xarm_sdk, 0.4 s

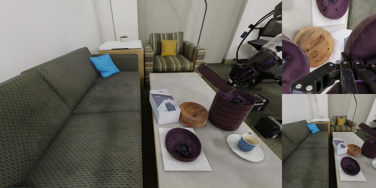R 633 21 284, 15 60 -79, 15 77 62, 4. Camera 264 472 547, 82 -13 -55, -17 -98 -3
arm.set_servo_cartesian([632.8, 20.8, 284.4, 141.8, 1.2, 167.9])
arm.set_gripper_position(37)

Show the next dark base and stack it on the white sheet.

arm.set_servo_cartesian([632.7, 5.6, 252.6, 166.5, 6.5, 165.8])
arm.set_gripper_position(5)
